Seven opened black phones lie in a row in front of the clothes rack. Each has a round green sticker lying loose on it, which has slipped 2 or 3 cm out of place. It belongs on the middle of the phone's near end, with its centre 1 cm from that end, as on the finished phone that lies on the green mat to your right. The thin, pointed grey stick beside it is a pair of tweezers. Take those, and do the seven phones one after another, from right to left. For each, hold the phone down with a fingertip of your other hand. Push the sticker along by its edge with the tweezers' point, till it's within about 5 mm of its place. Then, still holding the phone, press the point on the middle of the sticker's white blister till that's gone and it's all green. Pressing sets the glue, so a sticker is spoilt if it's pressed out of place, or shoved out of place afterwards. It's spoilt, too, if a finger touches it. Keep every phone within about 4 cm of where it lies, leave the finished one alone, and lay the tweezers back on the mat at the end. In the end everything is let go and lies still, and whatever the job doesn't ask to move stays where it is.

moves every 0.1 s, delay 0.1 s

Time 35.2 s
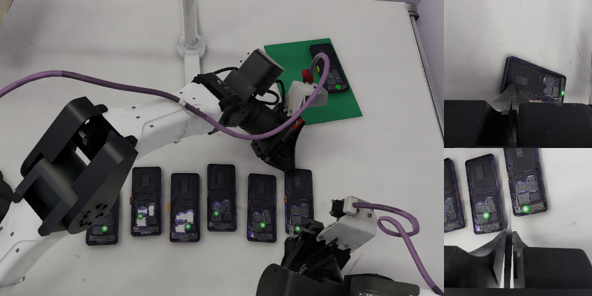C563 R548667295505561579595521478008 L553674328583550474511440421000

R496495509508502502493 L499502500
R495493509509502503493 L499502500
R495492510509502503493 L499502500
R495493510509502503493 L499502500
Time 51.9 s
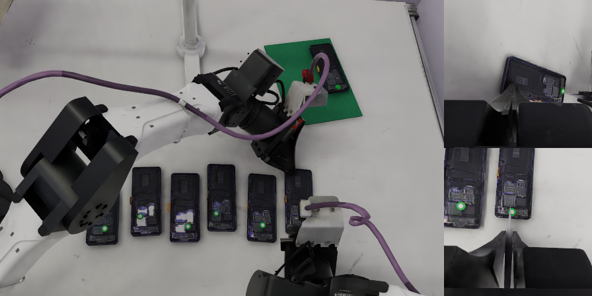C563 R552671295511558581598482499008 L553674328583550474511440421000

R500502498 L499502500
R500502498 L499502500
R500502499 L499502500
R500502499 L499502501
L499502500
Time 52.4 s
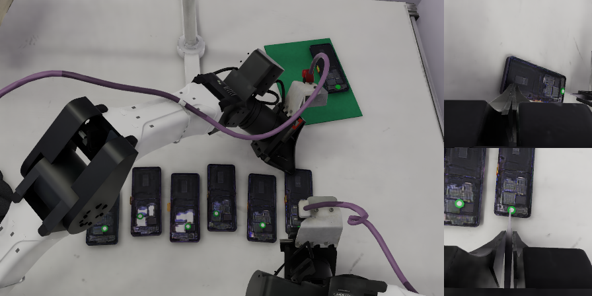C563 R552671294511559580598482499008 L553674328583550474511440421000

L499502500
L499502501
L499502500
L499502500
L499502500
L499502500
L499502500
L499502501
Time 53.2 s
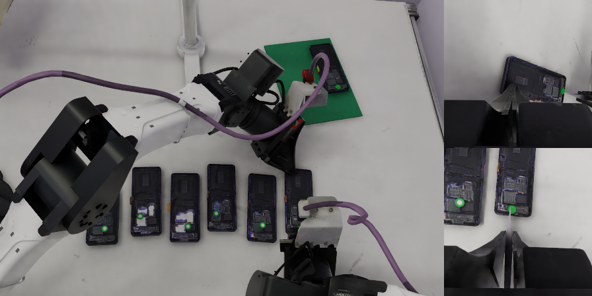C563 R552671294511559580598482500008 L553674328583550474511440421000

R500495504504501500493 L500493502501500499500
R501490509508502500493 L501484502502500498500
R502485513512503500493 L501475503504500497500
R503480518516503499493 L502466504505500495500
R502481517515503499493 L502466504505500495500
R502484514513503500493 L502467504505500495500
R502488511510502499493 L503467505505500495500
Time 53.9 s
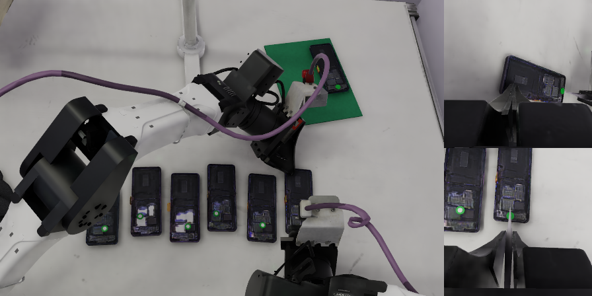C563 R552669296512554583598482498008 L553674328582550474512440421000

R502489509509502499493 L503467505505500495500
R502490508508502499493 L503467505504500495500
R502491508507502499493 L503467505504500495500
R501491507506501500493 L503468505504500495500
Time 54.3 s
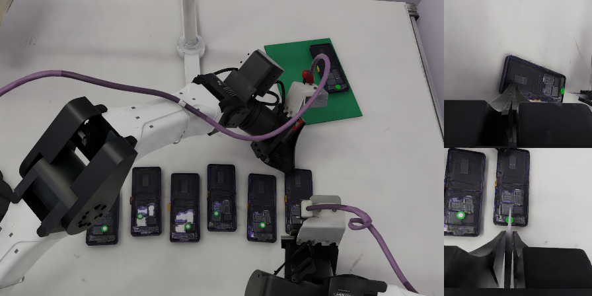C563 R552668297513551585598482496008 L553674328582551474512440421000

R500493505505501500493 L504468506505500494500
R500496503503501500493 L505469507505500493500
R501499501 L505474508505500493500
L505484506504500495500
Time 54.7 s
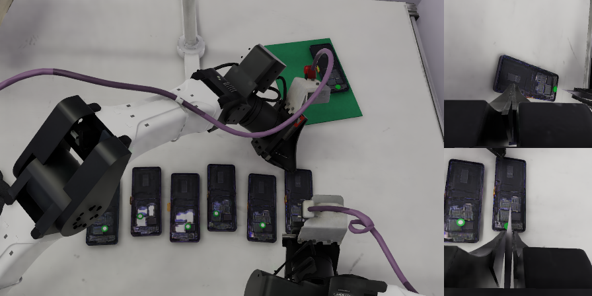C563 R553666298514547587598481495008 L553669327583551475512441420000

L503495505502501497500
L501503503
L501504502
L502504501
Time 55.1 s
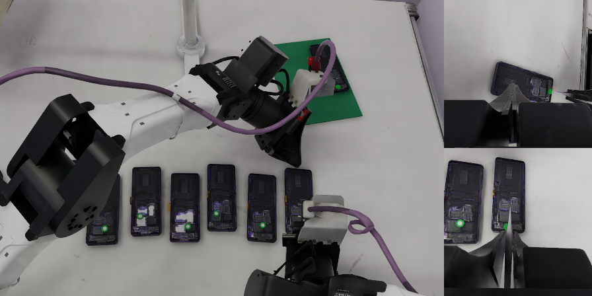C563 R553666298514547587598481494008 L553666328584549477510443418000

L502503500
L502503501
L501505500
L500508499
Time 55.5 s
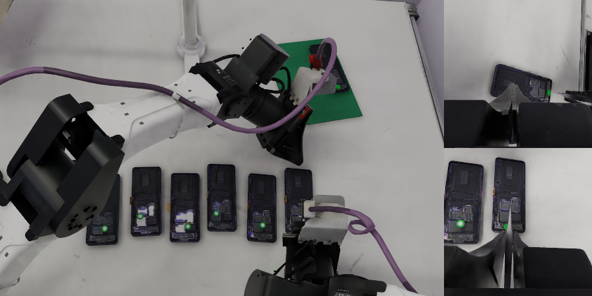C563 R553666298514547587598482494008 L554664329585548477509444418000

L499511498
L499511499
L499507499
hold
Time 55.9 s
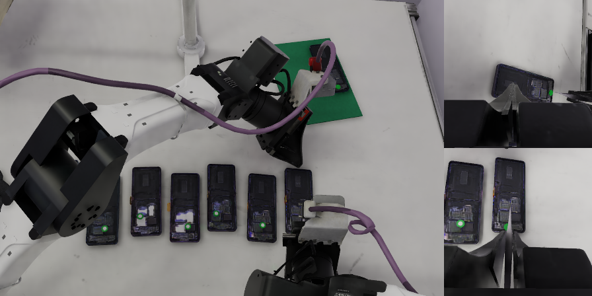C563 R553666298514547587598482494008 L554667328584548476509443418000

L499497500
L499497500
L499497500
R495492501501499507493 L500497499
R491484502503499514493 L500497500
R491482503502496515493 L500497500
R493483503500494512493 L499497500
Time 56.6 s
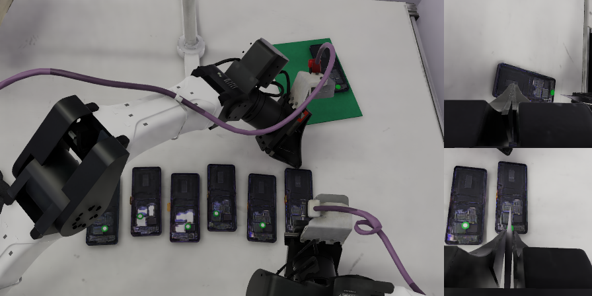C563 R551664299511546588599489494008 L554667328584548475509443418000

R499492504494489501493 L500497500
R503500504489484493493 L500497500
R502505504486480488493 L500497500
R498506502484476487493 L500497500
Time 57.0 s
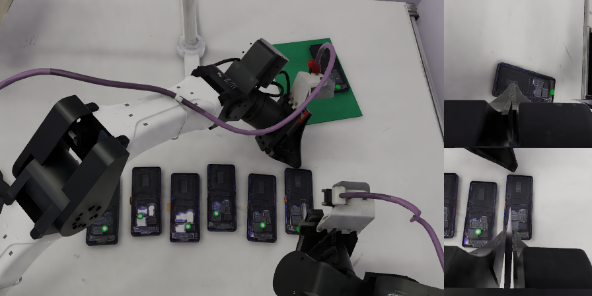C563 R552658301502549587600498499008 L554667328584549475509443418000

R492506502483473487493 L500497500
R488501502483471490493 L500497500
R483496504484471493493 L500497500
R482495504484470493493 L500497500
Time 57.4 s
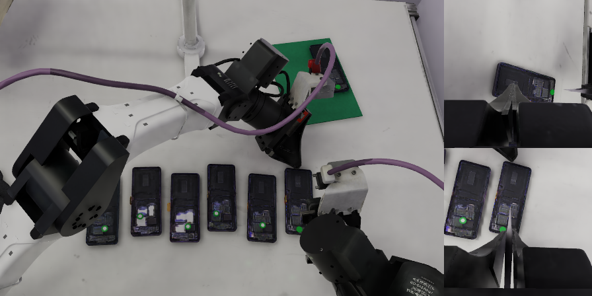C563 R555659302497563577598486515008 L554667328584549475509443418000

R481498503485469493493 L500497500
R482499502486468493493 L500497500
R483499502490467494493 L500494500501499499500
R483497502494467495493 L500490501
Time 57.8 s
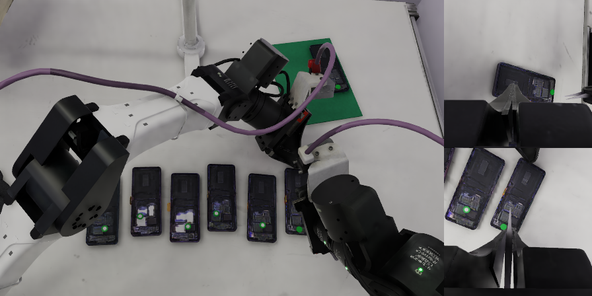C563 R552659304487576564591482539008 L554667328584549475509443418000

R483497502499466496493 L495489501501499498500
R484497502502466497493 L490488501
R485496503505467499493 L480491500502500498500
R485496505507468500493 L473492502
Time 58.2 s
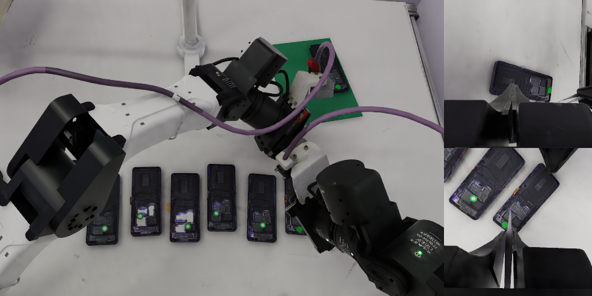C563 R550660303477580555575479562008 L553666327584548475509443418000

R485497505510468502493 L467495504503500498500
R484498505511467503493 L466495505503500498500
R485500506512467504493 L472499504503500498500
R485502505512467504493 L478502501502501498500
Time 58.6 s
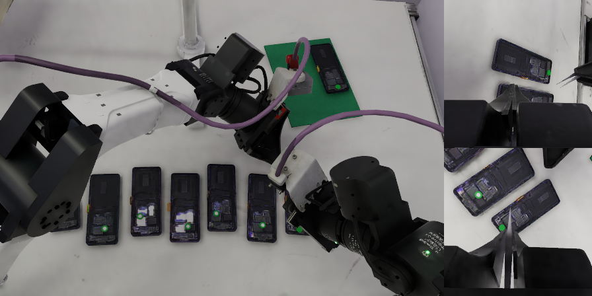C563 R549659303465579551557475578008 L543664328584549476510443418000

R485502505512467505493 L487510499501501499500
R484502505513467507493 L492517498499501500500
R483501505513466508493 L495519498498501501500
R482500505513466509493 L496521499498501501500
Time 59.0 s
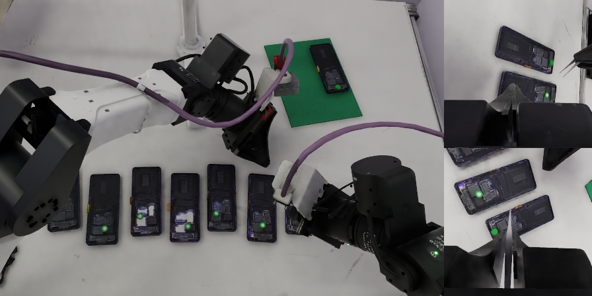C563 R549659304453574547538469587008 L539666328584549476510444418000

R481499505512465509493 L496520499497501502500
R481500505511465510493 L496520499497500502500
R481500504510465511493 L496520499497500502500
R480495506511465513493 L496520499497500502500
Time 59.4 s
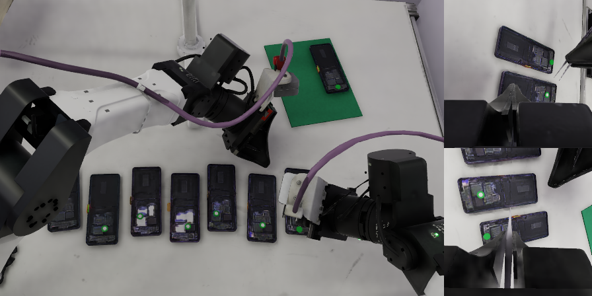C563 R548662306440571537517466593008 L539666327584549476509444418000

R479490507511465514493 L496520499497500502500
R479485508511466515493 L496520499497500502500
R480488505508470515493 L496520499497500502500
R482492500505475514493 L496518499497500502500
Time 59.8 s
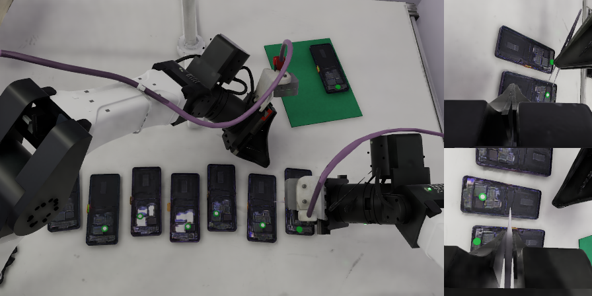C563 R547664308428567519493466594008 L539666328584549476509444418000

R484497495501483513493 L497513499
R487500492498489512493 L499505499
R489502491496494510493 L501498500
R491500493496496509493 L501496500
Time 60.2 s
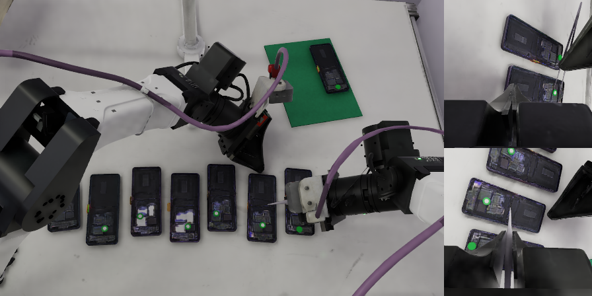C563 R545666308423564506480467592008 L538671327583550475510442420000

R492499495496498509493 L501496500
R492499495496498509493 L501497500
R492499495496499509493 L501497500
R492499496496499509493 L501497500
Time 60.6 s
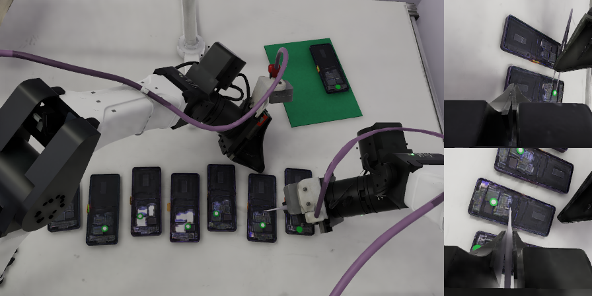C563 R545669307423564501478472594008 L538671327583550474510442420000

R492496497497500509493 L501497500
R492494498498500509493 L501497500
R492491499500500509493 L501497500
R491490499500500509493 L501497500
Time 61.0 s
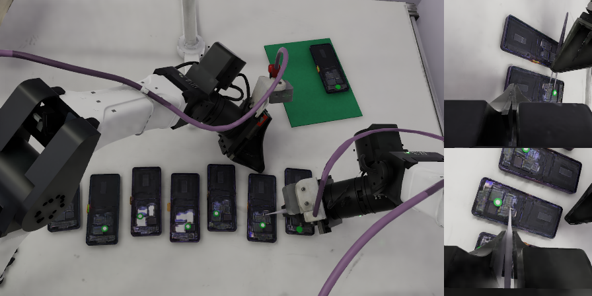C563 R545671306423564499478475594008 L538671327583550474510442420000

R492491499500500509493 L501497500
R492491499500500509493 L501497500
R492491499500500508493 L501497500
R493493499500500507493 L501497500
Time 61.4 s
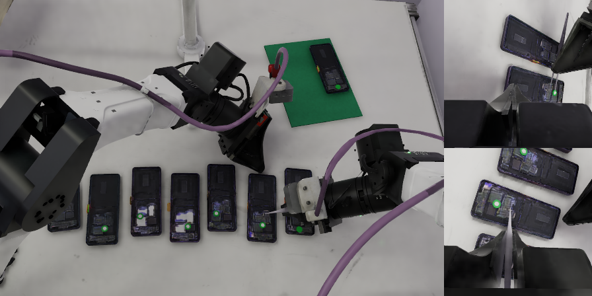C563 R544670306421562499479474594008 L538671327583550474510442420000

R495495499500500505493 L501497500
R497497499500500503493 L501497501
R499499499 L500497501
L500497501
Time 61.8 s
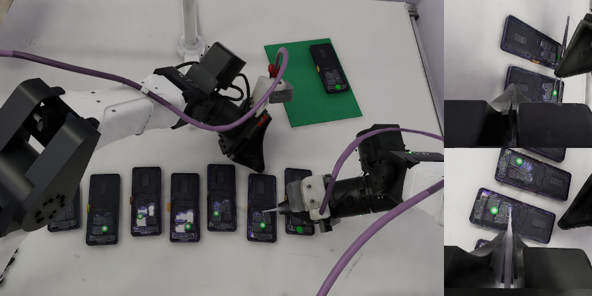C563 R543668306418557499481473594008 L538671327583550474510442420000

L500498501
R501501499 L501498500
R501501499 L501498501
R501501499 L501498500
L500498501
L500498501
L500498501
L501498500
R501503498498501499493 L500501494
R501505497495501499493 L498503489
R501506496494502500493 L497505487499500501500
R501506496494502500493 L497504488
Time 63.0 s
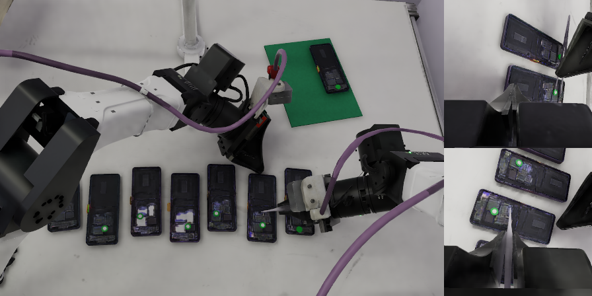C563 R543668306418557499481474595008 L537672326583549474510442419000

R501508496493502499493 L500504492
R501510495492502499493 L500506493499499501500
R501510495492501499493 L499507494
R501510495493501499493 L499508495498499502500
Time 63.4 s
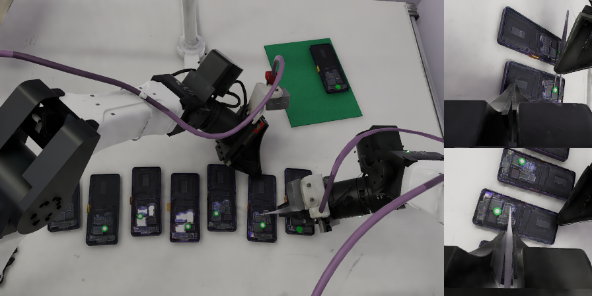C563 R543670305418557497481477596008 L537673325583550474510442419000

R501509495493501499493 L499509495497499503500
R501507497495501499493 L499510495497499503500
R501506497496501499493 L498512494497499503500
R500504498497501499493 L498511494497499503500
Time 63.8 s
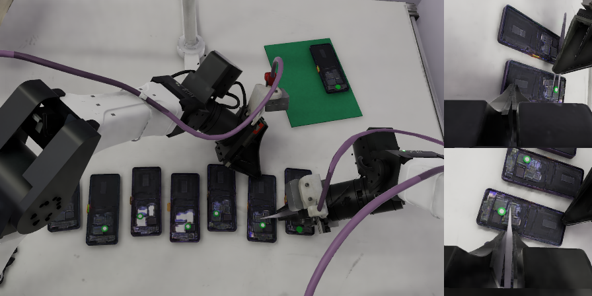C563 R543671304418557495482481596008 L536674325583549474510442419000

R500504498497501499493 L499511494497499503500
R501504498 L498512494497499503500
R501504499 L499511494497499503500
R500503499 L498511494497499503500
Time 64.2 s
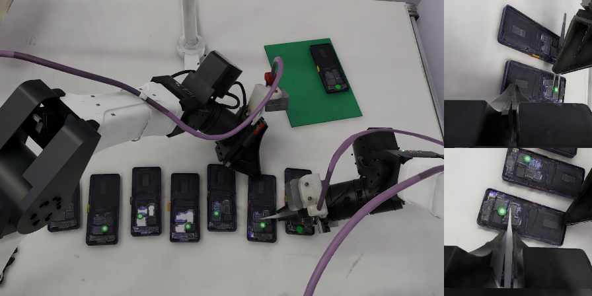C563 R543671304418557495482482597008 L536674325583549474510442419000

R500503499 L498511495497499503500
L498511495497499503500
L499510496497499503500
L499508498498499502500
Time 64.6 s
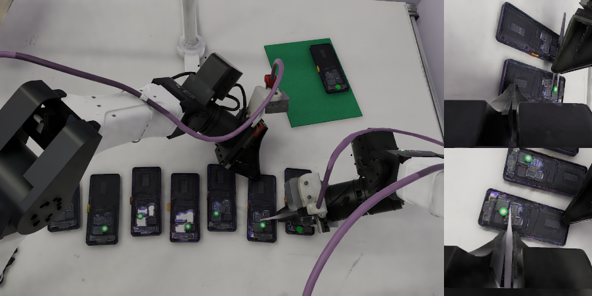C563 R543672304418557495483484597008 L536674324583550473510441420000

L499508499
L498508500
L498508500
L498508500
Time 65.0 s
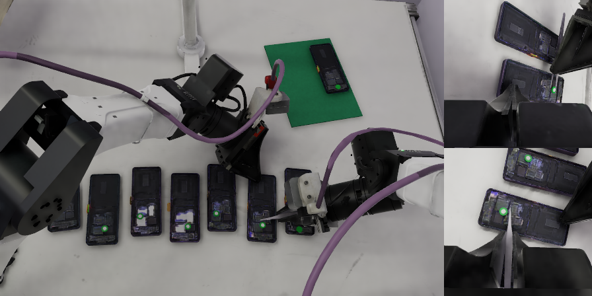C563 R543672304418557495483485597008 L537674323583550473511440421000

L498507500
L498507500
L498507500
L498507500
L498507500
L498507500
L498506500
L498506500
L498506500
L498506500
L498506500
L498506500
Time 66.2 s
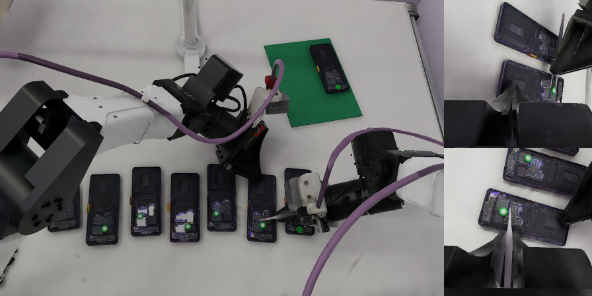C563 R543672304418557495483485597008 L537674323583549473510440421000

L498505499
L498505499
L497505499
L497505499
R501500498494504500493 L497505499
R500500496489508499493 L498505499
R500500494484511499493 L498505500
R500500492481513499493 L497505499
R501500491480513499493 L497505499
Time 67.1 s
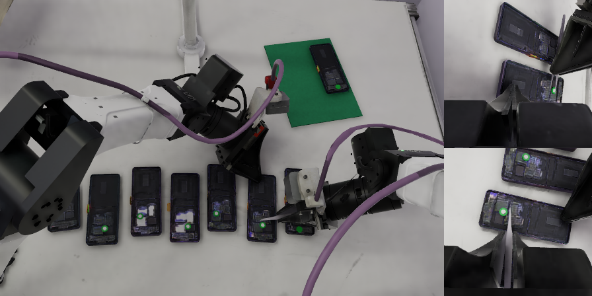C563 R543672304418557495489491599008 L537674323583549473510440421000

R501500490480513499493 L498505499
R501500489480512499493 L497505499
R500500489480512499493 L497505499
R500500489482511499493 L497505499
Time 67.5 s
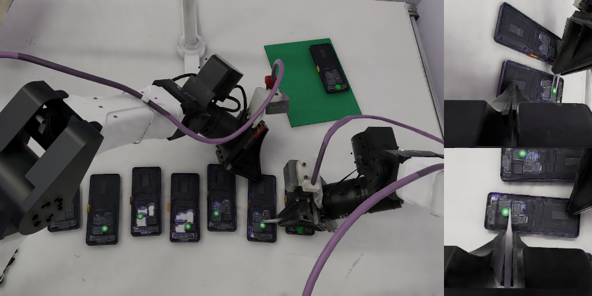C563 R543672303418557496499506600008 L537674323583549473510440421000

R500500489483510499493 L497505499
R500500490485508499493 L498505499
R499500490487507500493 L498505499
R499499491490505500493 L498505499
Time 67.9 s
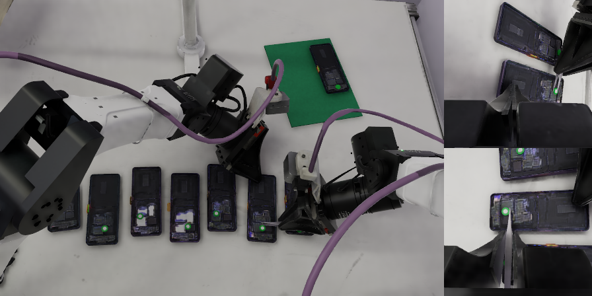C563 R543672302418558496508518598008 L537674323583549473510440421000

R499499492492503500493 L498505499
R499499493494502501493 L498505499
R499499493495501501493 L498505499
R500499494496501501493 L498505499
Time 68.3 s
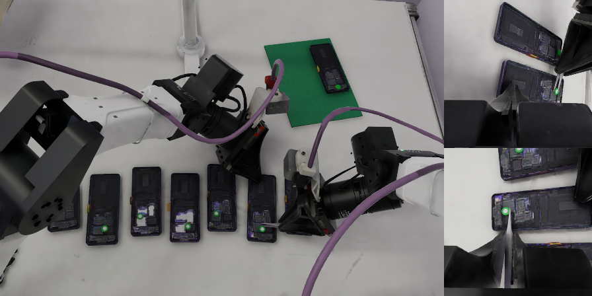C563 R543672302419558496511522597008 L537674323583549473510440421000

R499499494496500501493 L498505499
R499499494496500501493 L497505500
R499499495497500501493 L498505499
R499499498 L498505499
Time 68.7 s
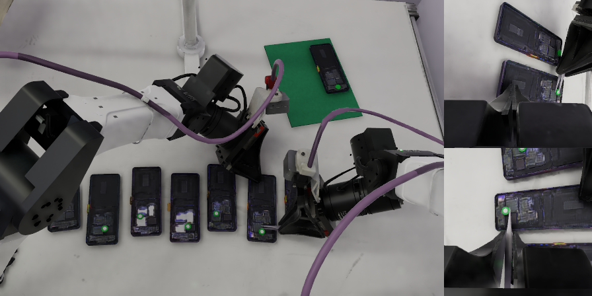C563 R543672300418558494511525596008 L537674323583549473510440421000

L498505499
R499498501 L497505500
R499498501 L498505499
R499498501 L498505499
R499498502 L498505499
R499498501 L498505500
R499498501 L497505499
R499499501 L498505500
R499499502 L498505499
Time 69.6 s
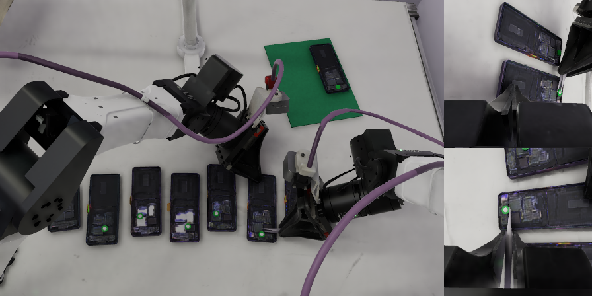C563 R543672299419558493511527596008 L537674323583549473510440421000

R499499502 L498505499
R500499504507496501493 L499503500
R500499506513492501493 L500501501500500500500
R500497508514492501493
R500494508513494501493
R500491509511496500493
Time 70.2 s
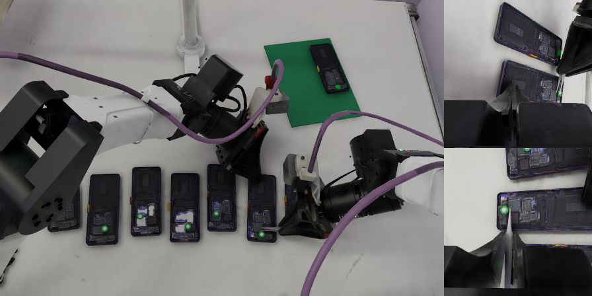C563 R543672300418557493507521598008 L537674323583549473510439421000

R500491508510498500493
R500493506507498500493
R500496505505499500493
R500498503503499500493
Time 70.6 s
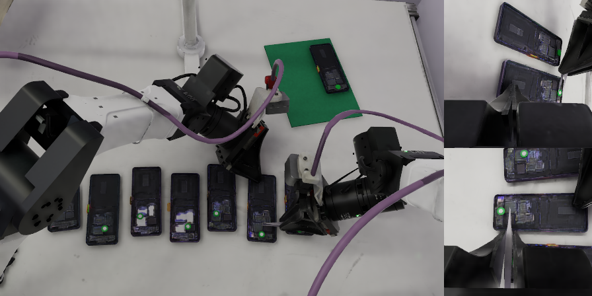C563 R543670301418558496505514599008 L537674323583549473510439421000

R500499503
R500499503
R500499503
R500499503
R500499502
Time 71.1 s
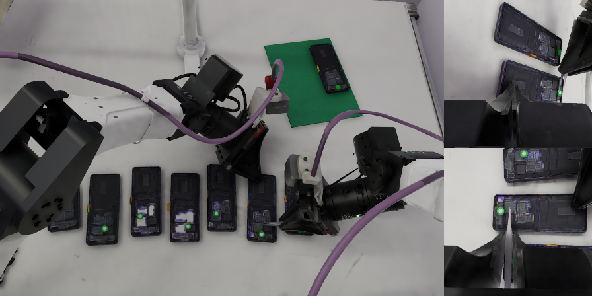C563 R543670301418558496505513599008 L537674323583549473510439421000

R500499502
R500499502
hold
hold
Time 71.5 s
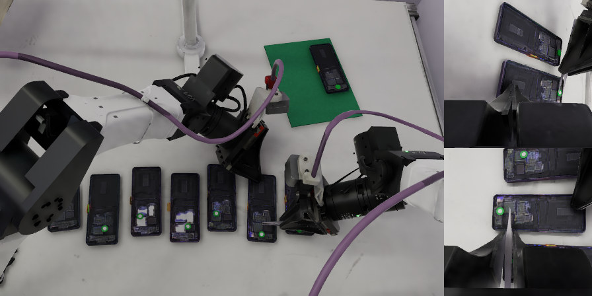C563 R543670302418558496504512599008 L537674323583549473510439421000

hold
R500500499495504499493
R500500497489508499493
R501500495484511499493
R501500493480514499493
R501500492478515498493
R501500491477516498493
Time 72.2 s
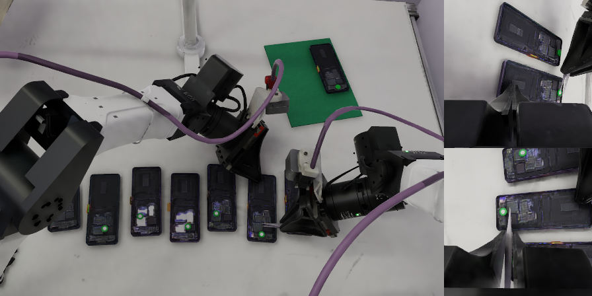C563 R543670301419558497512523596008 L537674323583549473510439421000

R501500493482512499493
R501500495488508499493
R501501497492505499493
R501501498495504500493
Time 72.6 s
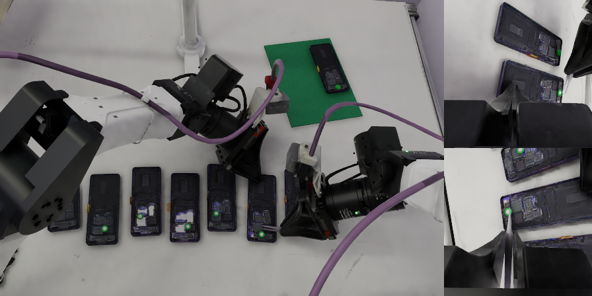C563 R543670300419558496521535591008 L537674323583549473510439421000

R501501499496503500493
R501501499496502500493
R501501499497502500493
hold
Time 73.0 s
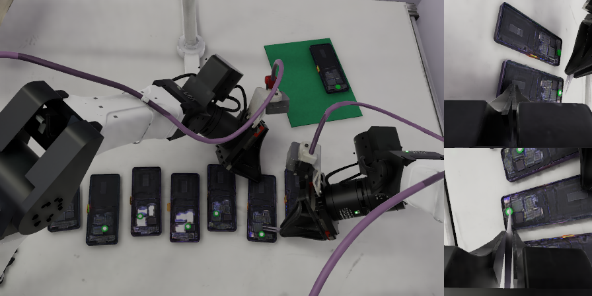C563 R543670299419558496523537590008 L537674323583549473510439421000

hold
hold
hold
hold
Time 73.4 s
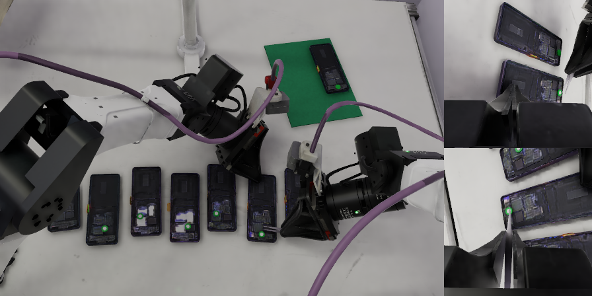C563 R543670299419558497524539589008 L537674323583549473510439421000

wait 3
R500503498498500500493
R500505497496500500493
R500507496495500500493
R500507496495500500493
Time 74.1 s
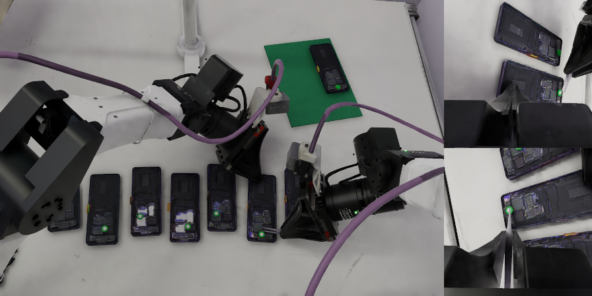C563 R543671299419558495524541588008 L537674323583549473510439421000

R500504497497500500493
R500502499
hold
hold
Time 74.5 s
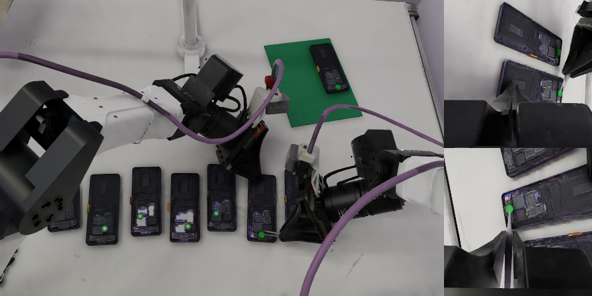C563 R543672298419558493524544586008 L537674323583549473510439421000

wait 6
R499493503504500501493 L501492502502500499500
R497484506509500502493 L502482503503500498500
R495476508513500504493 L503474504505500496500
R494469510516500506493 L503465505506500495500
R494475507512500506493 L503465505506500495500
